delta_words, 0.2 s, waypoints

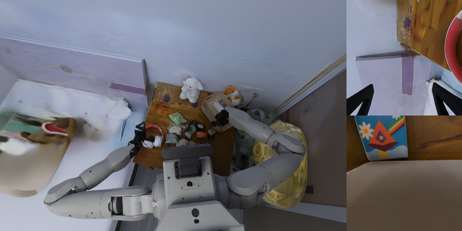R 359 1328 490, 0 100 2, -53 -2 85, 52. L -229 1193 404, 22 43 88, -9 90 -42, 79. Camera 1375, -1 92 38, 100 2 0

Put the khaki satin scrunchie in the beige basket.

R right 2 down 8 near 5 tipnear 1 close 5 L right 0 tipaway 0 open 1
